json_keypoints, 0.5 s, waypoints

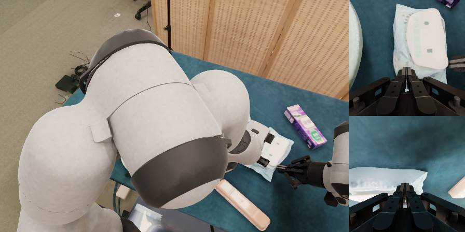R 419 -217 59, 19 62 -76, -96 29 -1, 1. L 428 -117 52, 40 -28 -87, -30 -94 17, 1. Camera 6 -4 823, 50 23 -83, 41 -91 0
{"right": {"points": [396.3, -290.8, 151.1, 429.1, -219.9, 59.4, 408.8, -213.8, 59.3]}, "left": {"points": [379.5, -82.9, 156.6, 424.6, -126.6, 53.8, 430.9, -106.7, 50.2]}}

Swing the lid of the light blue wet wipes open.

{"right": {"points": [397.9, -294.1, 147.9, 429.7, -219.5, 58.9, 410.3, -213.9, 58.9]}, "left": {"points": [377.2, -85.1, 128.6, 419.8, -126.0, 23.7, 425.7, -107.1, 20.6]}}
